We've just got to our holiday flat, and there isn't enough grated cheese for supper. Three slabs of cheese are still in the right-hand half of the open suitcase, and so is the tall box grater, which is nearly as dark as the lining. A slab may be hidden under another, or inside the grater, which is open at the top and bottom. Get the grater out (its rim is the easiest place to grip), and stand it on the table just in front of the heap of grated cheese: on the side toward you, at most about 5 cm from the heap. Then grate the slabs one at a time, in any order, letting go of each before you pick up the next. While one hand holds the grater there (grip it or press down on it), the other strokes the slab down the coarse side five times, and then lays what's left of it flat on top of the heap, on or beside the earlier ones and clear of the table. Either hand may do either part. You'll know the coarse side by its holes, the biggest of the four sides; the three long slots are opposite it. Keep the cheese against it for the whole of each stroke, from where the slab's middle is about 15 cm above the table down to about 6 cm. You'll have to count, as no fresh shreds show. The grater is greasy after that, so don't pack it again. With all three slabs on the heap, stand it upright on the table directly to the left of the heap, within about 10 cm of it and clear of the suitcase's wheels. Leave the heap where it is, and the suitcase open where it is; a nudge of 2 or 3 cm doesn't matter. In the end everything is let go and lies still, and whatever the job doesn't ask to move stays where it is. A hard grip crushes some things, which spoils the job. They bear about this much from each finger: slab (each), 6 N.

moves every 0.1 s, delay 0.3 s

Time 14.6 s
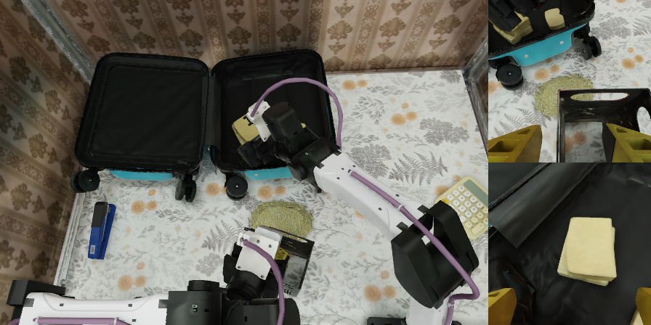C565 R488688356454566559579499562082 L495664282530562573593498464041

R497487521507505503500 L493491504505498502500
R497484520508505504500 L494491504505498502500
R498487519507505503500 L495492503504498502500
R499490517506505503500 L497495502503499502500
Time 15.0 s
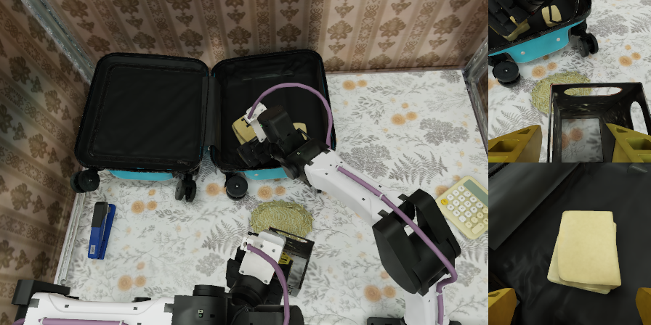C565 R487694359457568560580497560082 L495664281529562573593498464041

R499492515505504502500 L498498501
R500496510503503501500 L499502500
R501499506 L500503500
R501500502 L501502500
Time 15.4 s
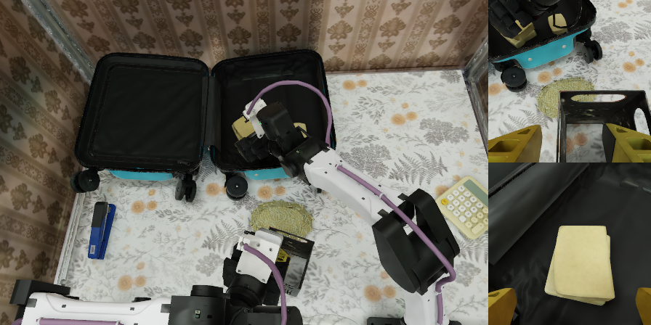C565 R486691362457564564581496558082 L494661282528560575594500466041

L501502500
hold
hold
R495510506499499501500 L505509505497502499500
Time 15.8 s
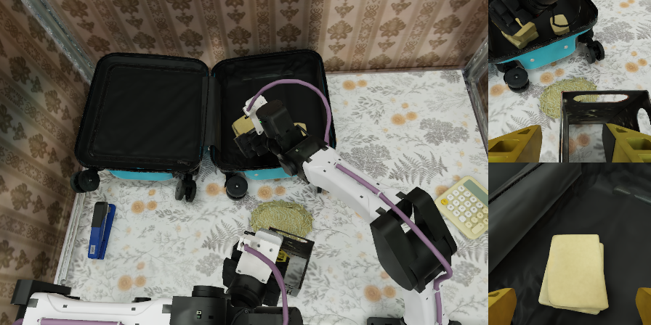C565 R486691364458562566583495556082 L494662283527559576594501466041

R491518514 L509517511496504499500
R488528519498498501500 L507524517495504499500
R488533520497498501500 L503527521494503499500
R489529515498497502500 L504523516495503497493
R489522512499497502500 L505518511496503495493
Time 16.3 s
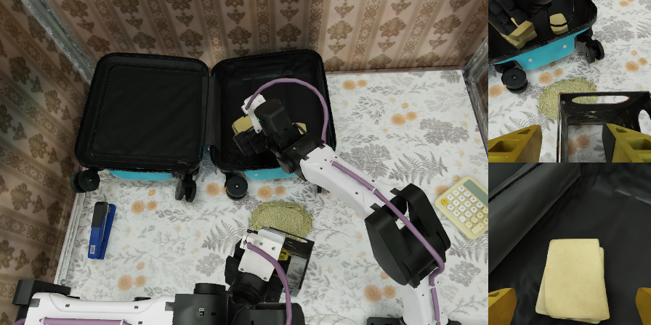C565 R485694367459562567583495556082 L494664284526560575594502465041

R489515507499497502500 L505514506497504495489
R489510505500497502500 L504513505498503496492
R492510500499497502500 L503506503498502496488
R494510497498497501500 L503501501498502495492
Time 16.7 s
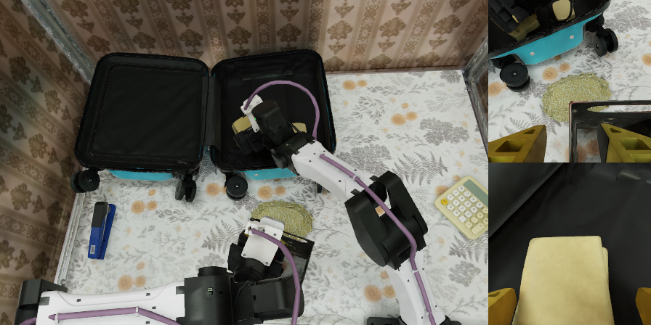C565 R483704373460564566584496555082 L494674290523564574594505466032

R495510496498497500488 L502500500498502496477
R496510495497497500488 L502500500498502496481
R497510495497497500493 L501500500498502496495
R498510495497498499500 L501502500497502497500
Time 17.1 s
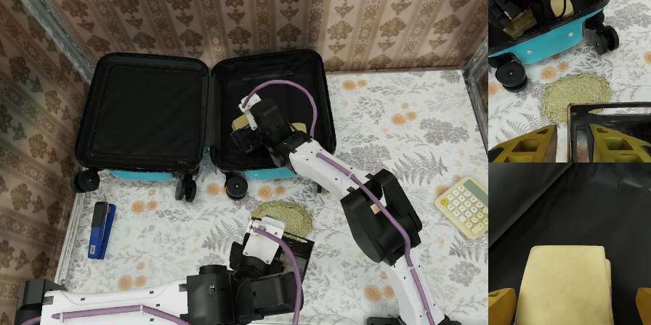C565 R482704375459562567583496555080 L494676291524563573594505465013

R498510495497498499500 L501502500498502498500
R499509495498498499500 L502501499
R499509495498498499500 L502501498
R499508496498498499500 L502501498
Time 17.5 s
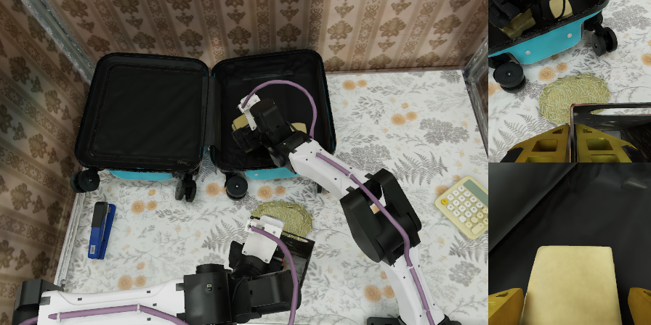C565 R481704375458562566583497556071 L494676291525563573594503465002

R499508496 L502501498
R500504497 L502501498
R500498497 L501501498
R500496497 L501501498
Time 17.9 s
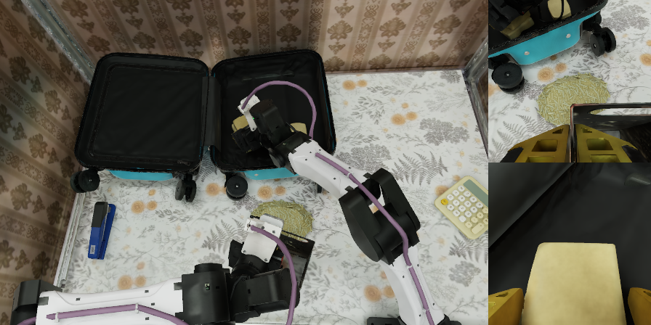C565 R481707375457563565583497556071 L494676291526563573593502464002

R501497498
R501497498
R501497498
R501496498
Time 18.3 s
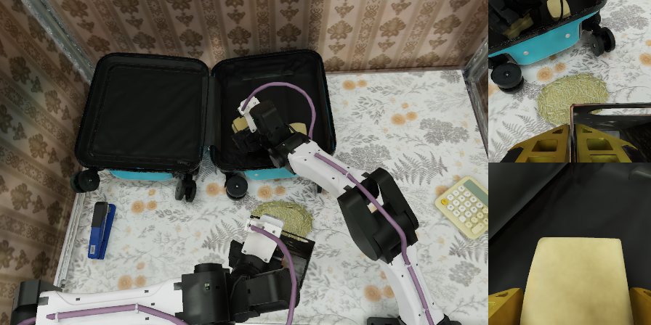C565 R481708374457563565582498557071 L494676291527563573593502464002

R501495499
R500494500
R500493500
R500493500
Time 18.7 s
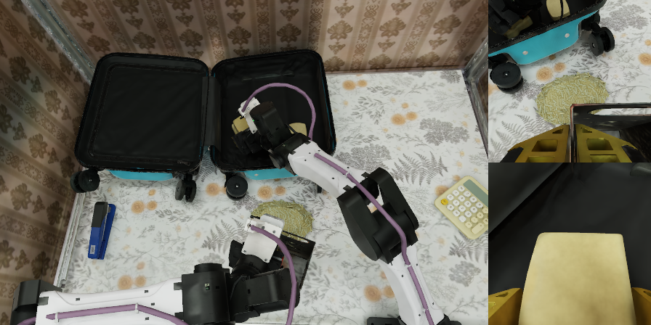C565 R481709374457564564582498557071 L494676291527564572593502464002

R498491503502502501500
R497489505502504501500
R498489505502504501500
R499489506502504502500
R499489506502504502500
R499489506502504502500
R499489506502504502500
R499489506502504502500
R499489506502503501500
R498490505502502501500
R498493503
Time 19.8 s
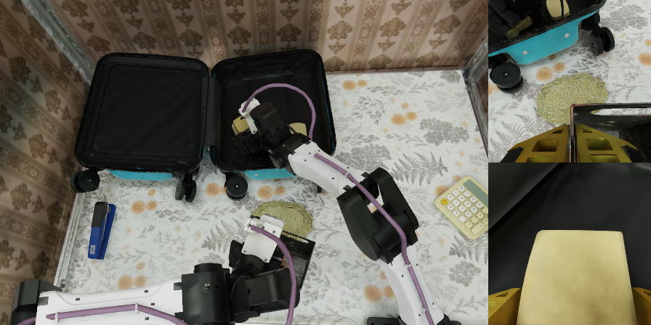C565 R481709374458564564583498556071 L494676291527564572593501464002

R499497502
hold
hold
hold
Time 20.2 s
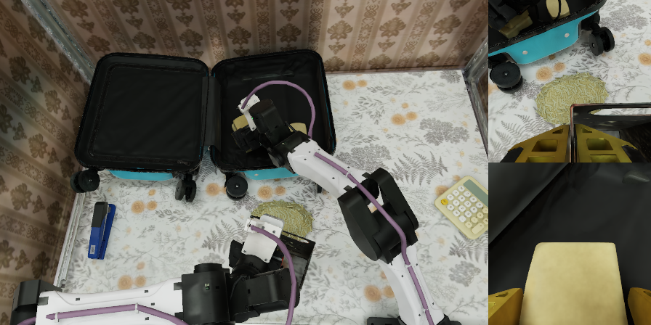C565 R481706375459563566584498555071 L494676291527564572593501464002

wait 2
R499501500501501500500
R498501500501502500500
R498501500501502500493
R498501500501502500493
hold
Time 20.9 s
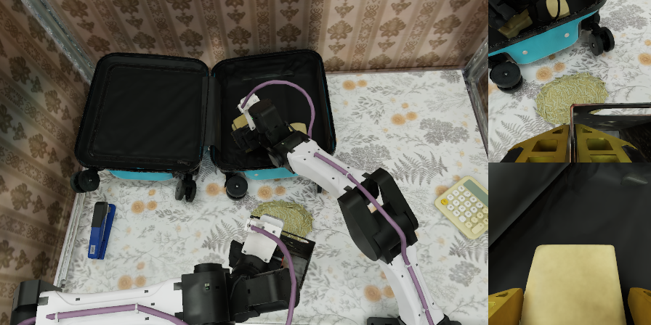C565 R481706376459562567584497554071 L494676291527564572593501464002

hold
hold
hold
hold
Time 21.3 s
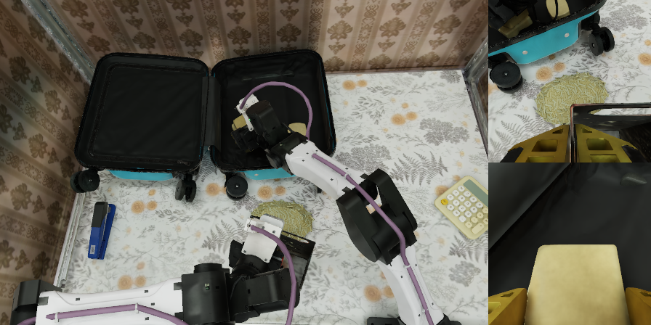C565 R481706375460562568585497553066 L494676291527564572593501464002

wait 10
R501493499499499499500 L499503499499500501499
R502485496497499498500 L497506498498501503499
R509468491497497495500 L496508497498501504499
R515452487497495493500 L495511496497502506499
R527435475500492490500 L495511496497502506499
R536418465503488488500 L495510496497502505499
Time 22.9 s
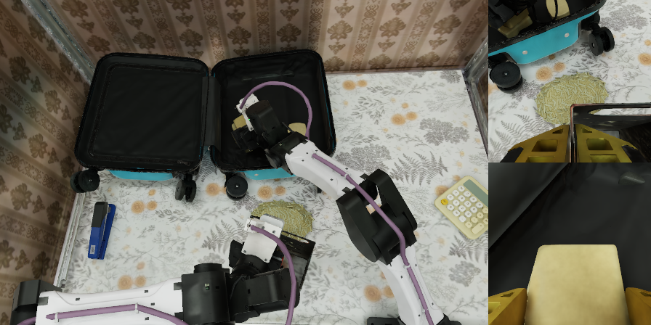C565 R481706375462563567585496552065 L494676291527564572593501464002

R544414454506486486500 L496510496497502505499
R551426445506485483500 L496510496497502505499
R555453436503484479500 L496510496497502505499
R557475430501483476500 L496510496497502505499
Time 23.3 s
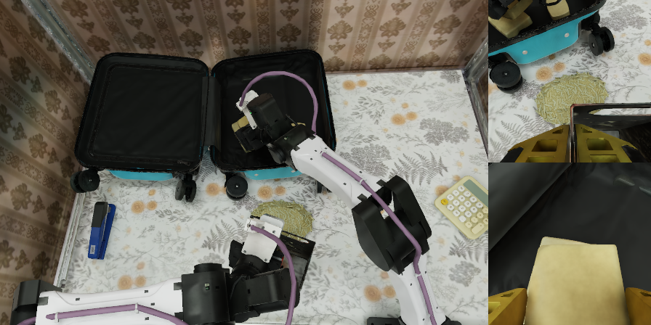C565 R486693369464567565581489557065 L494676291527564572593501464002

R558490427500483474500 L496510496497502505499
R558493425501483474500 L496509496497502505499
R557491424502483475500 L497509496497502504499
R557490424503482476500 L497509496498502504499
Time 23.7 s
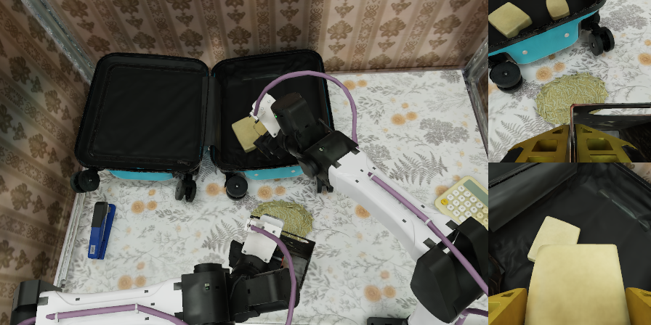C565 R499675352465568564570473566065 L494676291527564572593501464002

R554493422503482475500 L497509496498502504499
R553498420503482475500 L497509497498502504499
R552505419502484474500 L496509498498501504499
R552510419502486474500 L497509497498501504499
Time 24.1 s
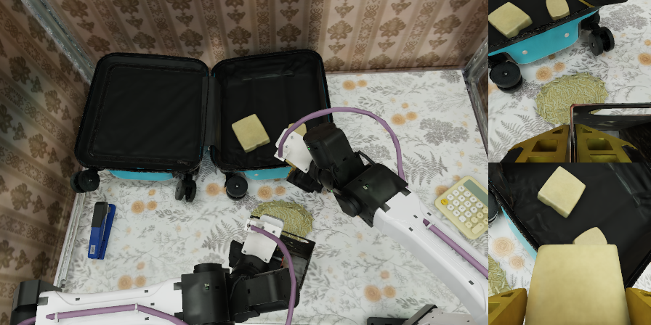C565 R515671331470572563553458574065 L494676291527564572593501464002

R547515418502487474500 L497508497498501504499
R544520418502488474500 L497508497498501504499
R537524420503488476500 L497508498498501504499
R534527424503488477500 L497508497498501504499
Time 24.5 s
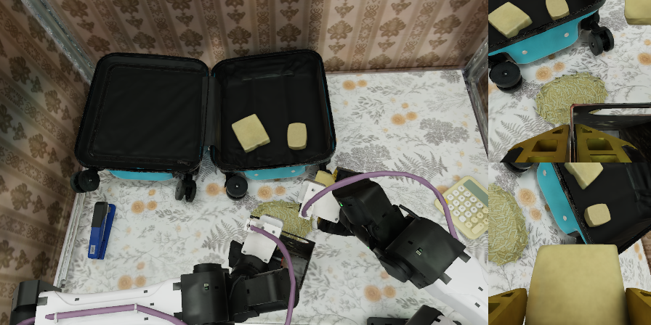C565 R526668307473572564531444577065 L494676291527564572593501464002

R525528429506487479500 L497508497498501504499
R519527434509485480500 L497508497498501504499
R508526438515483482500 L497508498498501504499
R499524443521482483500 L496508498498501504499
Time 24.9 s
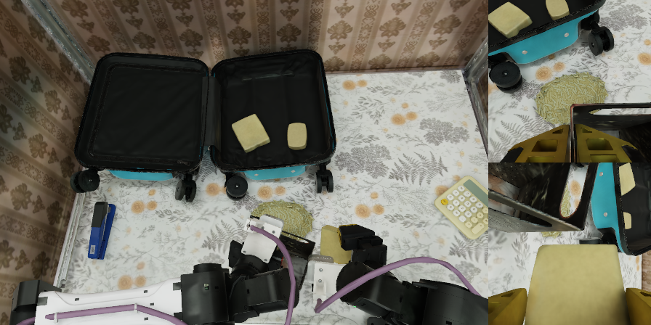C565 R527671279467573560502437578065 L494676291527564572593501464002

R483522457530483487500 L497509497498501504499
R469517470536484492500 L497508497498501504499
R463508496535490498500 L497508497498501504499
R459500511533493503500 L497508498498501504499
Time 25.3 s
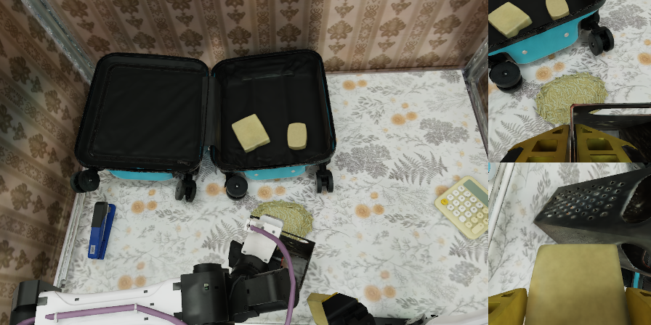C565 R520679250458573554468433567065 L494676291527564572593501464002

R464496522530496503500 L497509497498501504499
R469496528530498500500 L497508497498501504499
R477497530527499498500 L497508497498501504499
R483497529525499496500 L496508498498501504499
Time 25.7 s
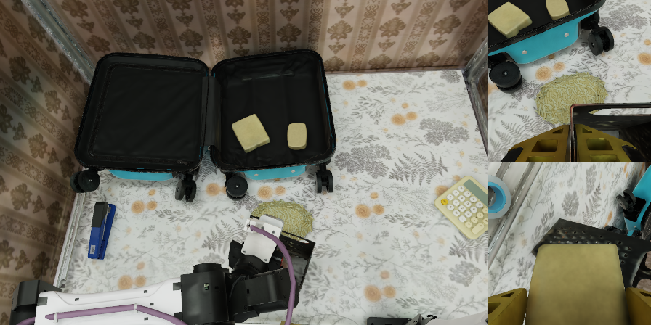C565 R506686242452560564461420545065 L494676291527564572593501464002

R490497528522499496500 L496509498498501504499
R494497527520500495500 L497509497498501504499
R500498527518501494500 L497508497498501504499
R503498526516502494500 L497508497498501504499
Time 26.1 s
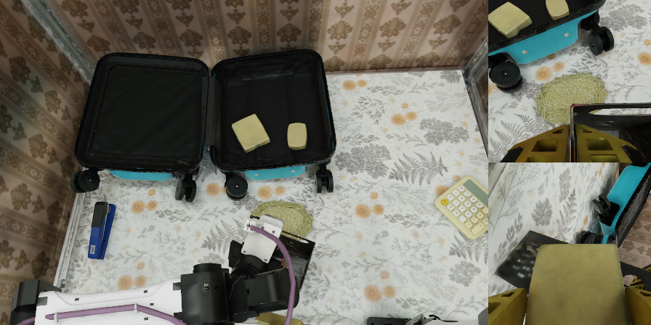C565 R496686247449547572464412531065 L494676291527564572593501464002

R508498525514502493500 L497508498498501504499
R512499525513503493500 L497508498498501504499
R514497521511502494500 L497508498498501504499
R514495517510502495500 L497508497498501504499
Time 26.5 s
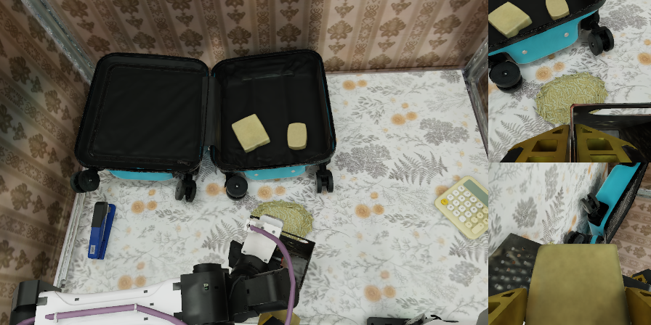C565 R493687252449541576464410524065 L494676291527564572593501464002

R513493514509502496500 L497508497498501504499
R512492513508503496500 L497508497498501504499
R513493513508503496500 L497509497498501504499
R514493514508503496500 L497508497498501504499
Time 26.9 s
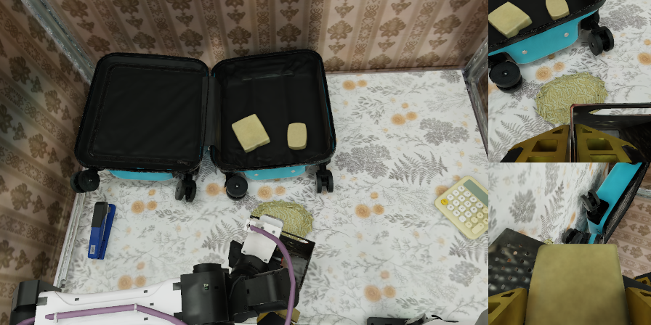C565 R493689255450539577461410521065 L494676291527564572593501464002

R513495512507503495500 L497508498498501504499
R511497509506502495500 L497508498498501504499
R508500505504501495500 L497508498498501504499
R505502503502500496500 L497508497498501504499
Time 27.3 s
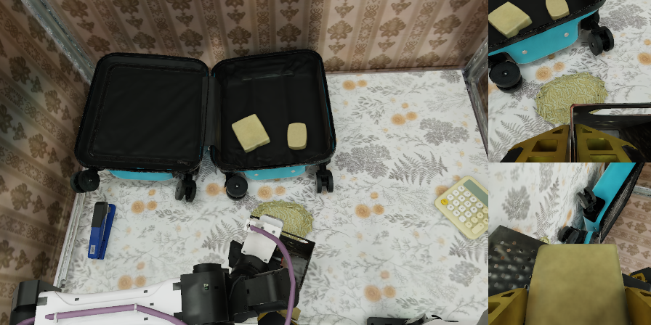C565 R494687256450537578462409519065 L494676291527564572593501464002

R503502501 L497508497498501504499
R501502500 L497508497498501504499
R500501500 L497508497498501504499
L497508497498501504499
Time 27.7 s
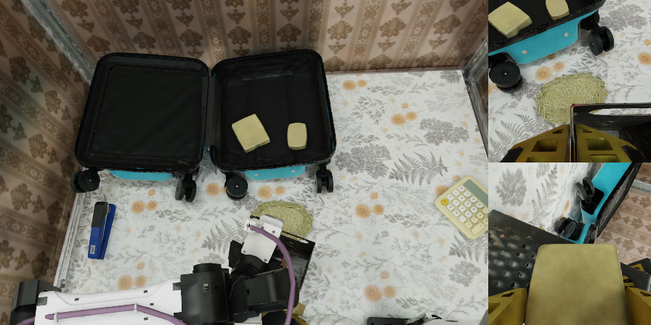C565 R496686258453535581459410516065 L494676291527564572593501464002

L497509498498501504499
R499499504500499502500 L497508498498501504499
R499497509 L497508498498501504499
R499496513499499505500 L497509497498501504499
R496494512497500507500 L497508497498501504499
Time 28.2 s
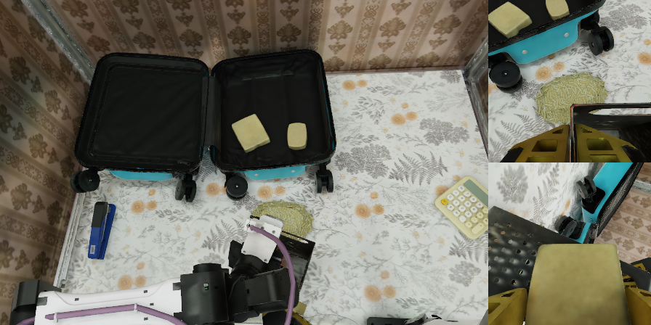C565 R497687258453536581458411515065 L494676291527564572593501464002

R492504505496499510500 L497508497498501504499
R491514503496501510500 L497509498498501504499
R491530500497501509500 L497508498498501504499
R490541499497502508500 L497509498498501505499
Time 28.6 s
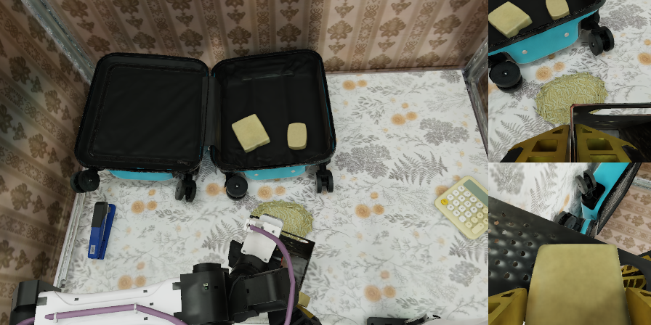C565 R498686262452535581460410515065 L494676291527564572593501464002

R491551498498502505500 L497509497498501504499
R492552498498501504500 L497508497498501504499
R498544500499502502500 L497508497498501504499
R504539502500502499500 L497508497498501504499
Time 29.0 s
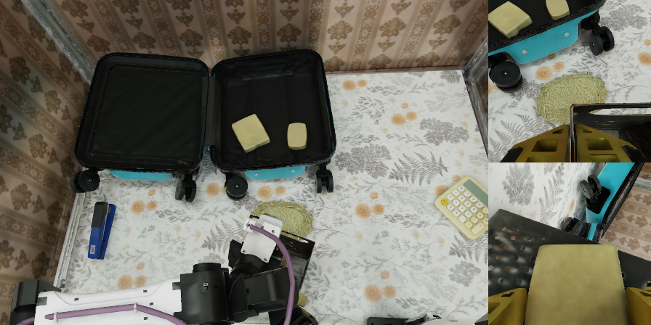C565 R498695262451534580462409516066 L494676291527564572593501464002

R509519500502502493500 L497508497498501504499
R514505499505501487500 L497508497498501504499
R511465501505500488500 L497508497498501505499
R509431504504499491500 L497508497498501505499
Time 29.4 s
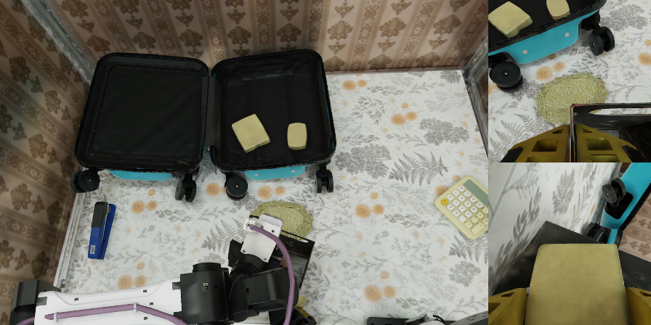C565 R498709262453535581459410515066 L494676291527564572593501464002

R500422506500500502500 L497508497498501505499
R494434507499501509500 L497508497498501505499
R491478504499501508500 L498508497498501505499
R490507501498502507500 L497508497498502505499
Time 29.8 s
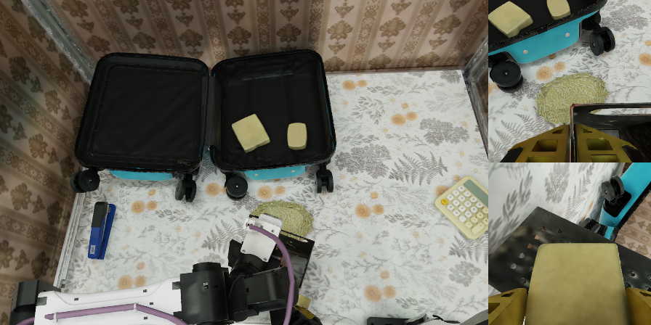C565 R500698262453537580455412515066 L494676291527564572593500464002

R489526500498502508500 L498508497498502505499
R488540498498502508500 L498508497498502505499
R491549498498502506500 L498508497498502505499
R492550497498501506500 L498508497498502505499
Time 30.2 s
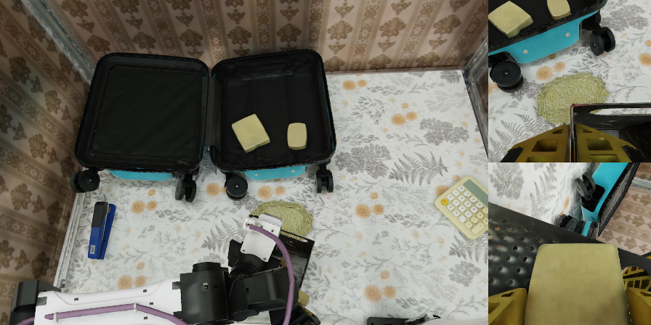C565 R498688263451534580463409516066 L494676292527564572593500465002

R498543499499502503500 L498508497498502505499
R504539501500502499500 L498508497498502505499
R509518500502502493500 L498508497498502505499
R514504498505501487500 L498508497498502505499
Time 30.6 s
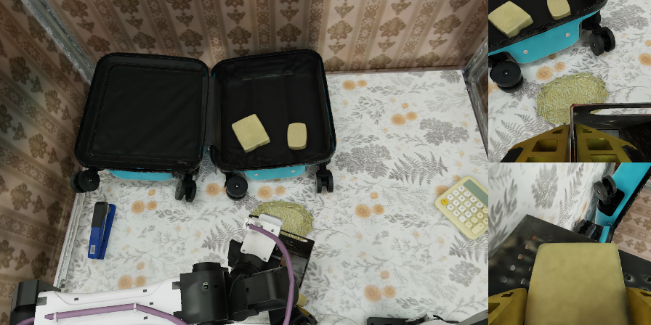C565 R498704263452535581460410515066 L494676292527564572594500465002

R512466499505501489500 L498508497498502505499
R510432501504501491500 L498508497498502505499
R499423499501501503500 L498508496498502505499
R490434495498501510500 L498508496498502505499
